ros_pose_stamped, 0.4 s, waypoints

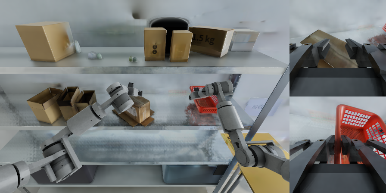R 920 -353 95, 75 -15 -64, -1 -98 21, 13. L 837 66 185, 80 -16 -57, -20 -98 0, 40. Base. Camera 100 1 652, 83 0 -55, 0 -100 0
right_pose: {position: {x: 0.9197, y: -0.3534, z: 0.0950}, orientation: {x: 0.905, y: 0.039, z: 0.412, w: 0.099}}
right_gripper: {position: 0.0132}
left_pose: {position: {x: 0.8371, y: 0.0655, z: 0.1853}, orientation: {x: 0.882, y: -0.088, z: 0.460, w: 0.045}}
left_gripper: {position: 0.0399}
base: {forward: 0.0000, left: 0.0000, turn_left: 0.000}

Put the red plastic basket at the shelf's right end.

right_pose: {position: {x: 0.9123, y: -0.4625, z: 0.0757}, orientation: {x: 0.907, y: 0.031, z: 0.407, w: 0.102}}
right_gripper: {position: 0.0000}
left_pose: {position: {x: 0.8370, y: 0.0665, z: 0.1853}, orientation: {x: 0.881, y: -0.089, z: 0.461, w: 0.047}}
left_gripper: {position: 0.0408}
base: {forward: 0.0000, left: 0.0002, turn_left: 0.007}
